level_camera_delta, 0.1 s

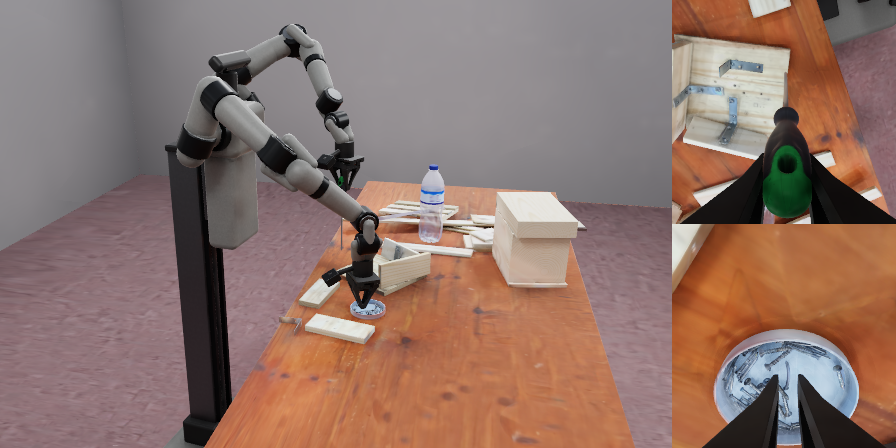R 71 820 1613, 0 100 -1, -31 1 95, 12. L 24 564 1874, 0 100 0, -79 0 62, 24. Camera 847, 0 34 94, 100 0 0

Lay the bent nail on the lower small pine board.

R498506502501500500499 L500500500500500500489
